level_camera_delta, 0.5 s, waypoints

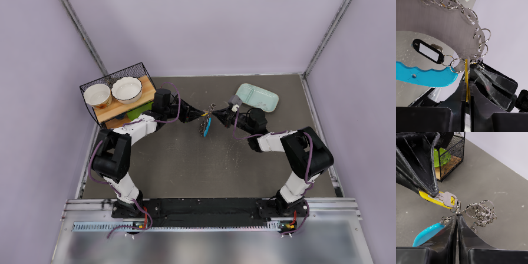R 51 789 538, -84 -3 54, 54 -5 84, 2. L -11 786 536, 82 42 40, 25 -88 40, 4. Camera 960, -3 87 49, 100 3 0

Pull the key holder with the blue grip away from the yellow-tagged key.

R500500501500501500498 L504501488500500500496
